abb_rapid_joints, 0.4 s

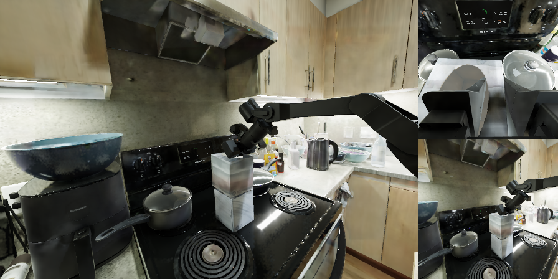R joints -14 114 113 -42 -1 -1, 533 -131 251, 72 -16 -67, -22 -98 0, 25. Camera 194 352 411, 70 -70 -14, -71 -70 -7
MoveAbsJ [-14.0,113.9,113.0,-41.7,-0.8,-1.1], vmax, fine, tool0;
g_MoveTo 24.9;

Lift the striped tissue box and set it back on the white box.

MoveAbsJ [-14.0,113.6,111.9,-40.6,-0.8,-1.1], vmax, fine, tool0;
g_MoveTo 23.2;
